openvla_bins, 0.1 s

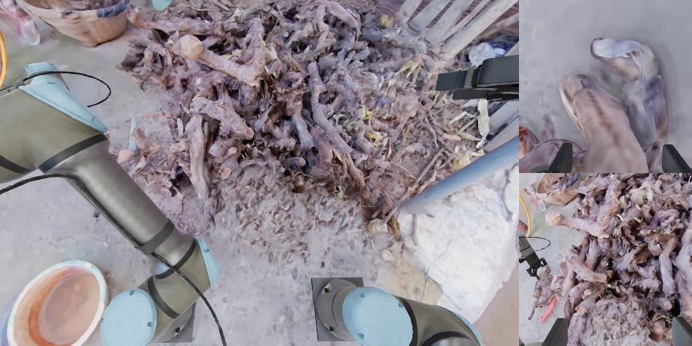R 279 -127 317, -59 -20 78, 80 -7 59, 88. L -678 -87 858, 3 79 61, -11 -61 79, 77. Camera 803, 1 -45 -89

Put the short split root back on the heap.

128 128 128 128 128 128 255 128 128 128 128 127 127 106
